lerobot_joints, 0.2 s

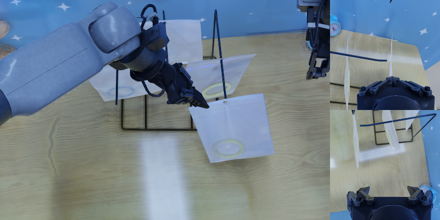R joints 85 56 -145 82 61 -13 -66, 503 -396 357, 0 1 -100, 98 -21 0, 88. L joints -42 -83 93 -67 -88 25 52, 453 -181 290, -30 -62 -72, -94 7 33, 1. Camera 100 -44 1328, 32 -5 -95, -14 -99 0
{"right_j1.pos": 85.4, "right_j2.pos": 55.7, "right_j3.pos": -144.9, "right_j4.pos": 81.6, "right_j5.pos": 61.3, "right_j6.pos": -13.2, "right_j7.pos": -66.2, "right_grip.pos": 99, "left_j1.pos": -41.6, "left_j2.pos": -83.4, "left_j3.pos": 92.7, "left_j4.pos": -66.9, "left_j5.pos": -88.0, "left_j6.pos": 25.3, "left_j7.pos": 52.0, "left_grip.pos": 2}

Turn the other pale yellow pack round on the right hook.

{"right_j1.pos": 85.4, "right_j2.pos": 55.7, "right_j3.pos": -144.9, "right_j4.pos": 81.6, "right_j5.pos": 61.3, "right_j6.pos": -13.2, "right_j7.pos": -66.2, "right_grip.pos": 100, "left_j1.pos": -41.2, "left_j2.pos": -83.9, "left_j3.pos": 92.8, "left_j4.pos": -65.5, "left_j5.pos": -87.5, "left_j6.pos": 25.1, "left_j7.pos": 52.8, "left_grip.pos": 0}
